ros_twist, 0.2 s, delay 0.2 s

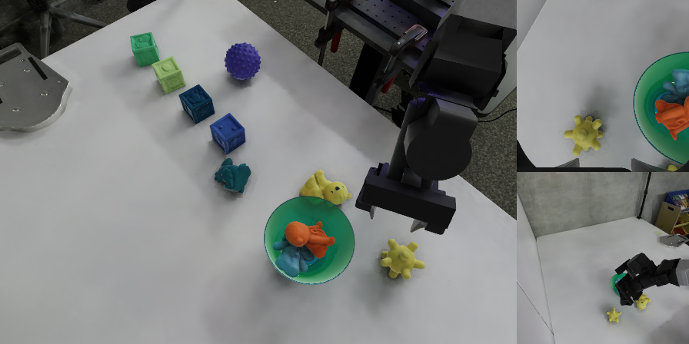R 489 270 128, 43 36 -83, 39 -90 -18, 57. Camera 756 258 627, -29 -34 -89, -75 66 -1

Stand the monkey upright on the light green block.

twist: {linear: {x: 0.055, y: -0.069, z: 0.008}, angular: {x: -0.19, y: -0.14, z: -0.65}}
gripper: {position: 0.057}
